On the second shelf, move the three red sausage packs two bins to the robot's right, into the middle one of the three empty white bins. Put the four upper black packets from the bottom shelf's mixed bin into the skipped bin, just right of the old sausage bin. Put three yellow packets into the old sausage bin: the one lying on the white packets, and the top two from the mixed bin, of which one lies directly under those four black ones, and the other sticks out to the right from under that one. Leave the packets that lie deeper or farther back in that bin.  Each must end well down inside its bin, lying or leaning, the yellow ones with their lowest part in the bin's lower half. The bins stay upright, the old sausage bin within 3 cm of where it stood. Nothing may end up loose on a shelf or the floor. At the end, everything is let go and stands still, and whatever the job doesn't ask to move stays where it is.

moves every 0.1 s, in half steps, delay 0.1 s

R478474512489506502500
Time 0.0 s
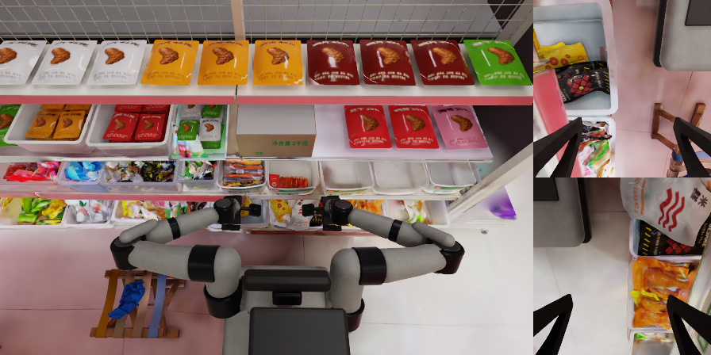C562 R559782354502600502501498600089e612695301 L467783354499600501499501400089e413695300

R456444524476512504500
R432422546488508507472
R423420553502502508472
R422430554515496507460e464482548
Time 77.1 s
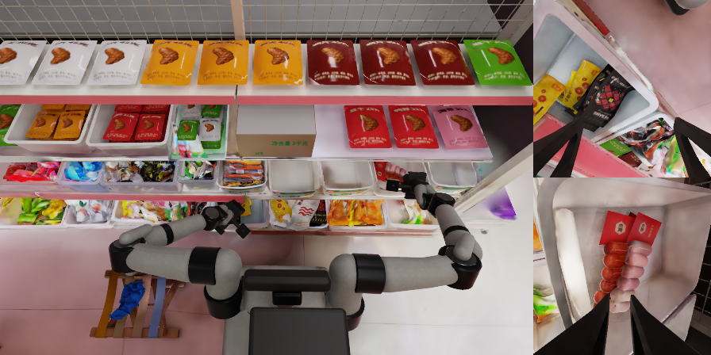C562 R633766390494576565505435576015e613683288 L460798359497598518430510430089e413693298

R510468459487508498500 L491524506504522505500
R512478441474510500500 L492526512506530506500
R507480449478508500500 L490524508502524504500
R523482453479514499511 L493528510502526504500
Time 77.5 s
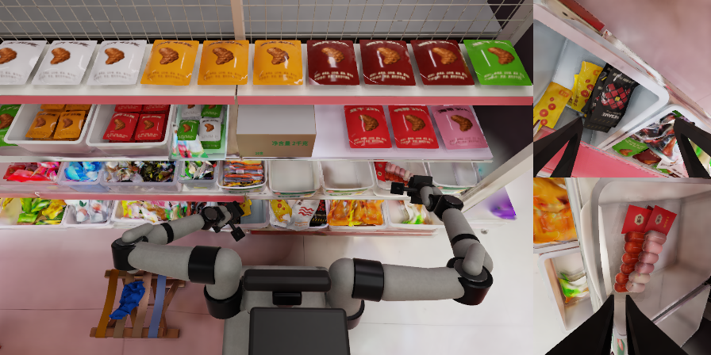C562 R634762381496583556508445583011e612678281 L458801361496597522419510442089e413695299

R522500440471516500511 L492532519506534506500
R508502458480510501508 L494524513504524505500
R516504460482514502515 L497522515504524505500
R519514448476520504514 L496528524506532506500
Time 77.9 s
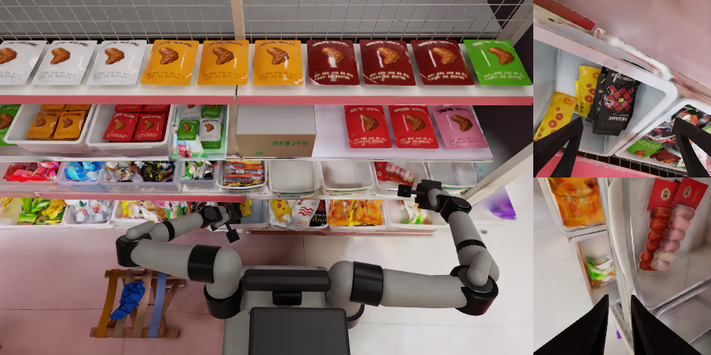C562 R640760371502591541516459590023e611675275 L456806364496597525409507459089e414698302

R513512458482514502509 L495524518504522505500
R511510462484512502514 L498520518502520504500
R510510463483514504514 L499520523502524504500
R510514459482514505509 L495522526504524505500
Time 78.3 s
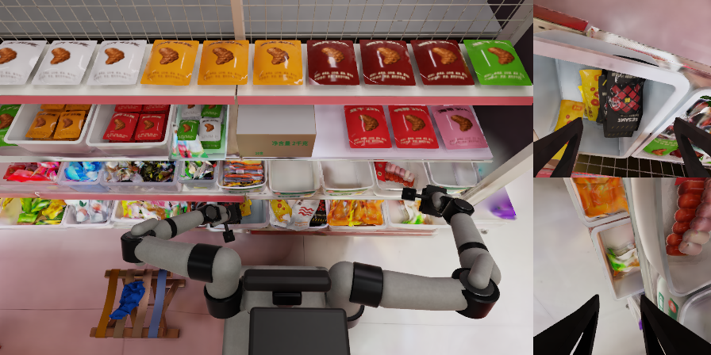C562 R643763362505596528526471592042e611675274 L455811368497596528403504476089e416700305

R505508474489510502500 L500514514502514501500
R505506477492508502524 L503512509499512502500
R504508476491508503524 L500512512501514503500
R504506476491508503514 L498512513501514503500
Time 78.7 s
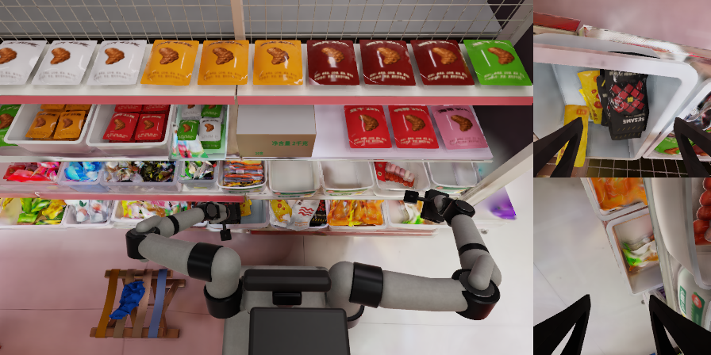C562 R645765357504598520533479592061e611675273 L454814371498595530401502487089e417703308

R503506481492508502500 L499512509501510503500
R505506482493508503500 L501508510501508503500
R503504485494506501500 L502508508500506500500
R505504484494506501500 L500506507500506500500
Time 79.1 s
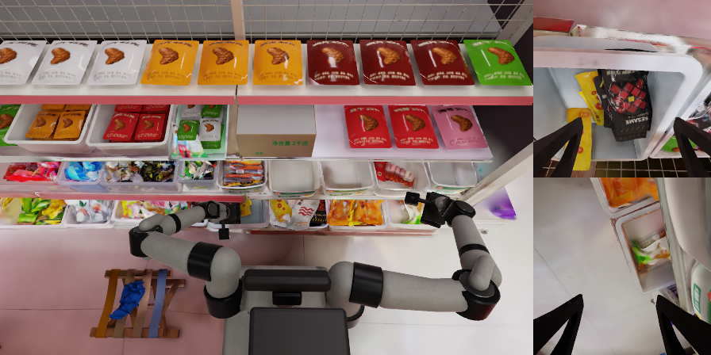C562 R645765354503599516536484592068e611675273 L454816373498595530400500493089e418704310

R505504484494506501500 L498508506499506502500
R505504484494506501500 L501508506499508502500
R503502488496504499500 L501504506
R501502491
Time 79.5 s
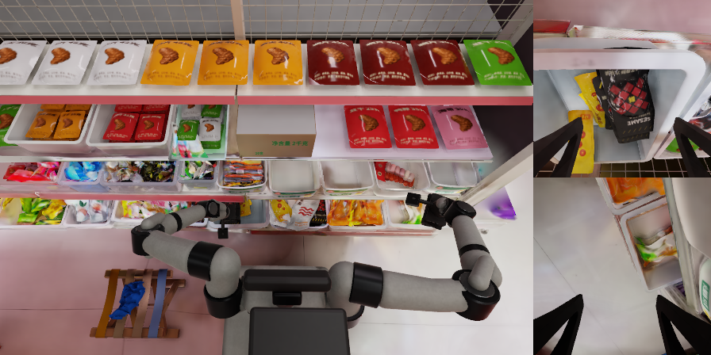C562 R646766352504599513539487591068e611675273 L454817374498595530400499497089e419705311

R501502496
hold
hold
hold
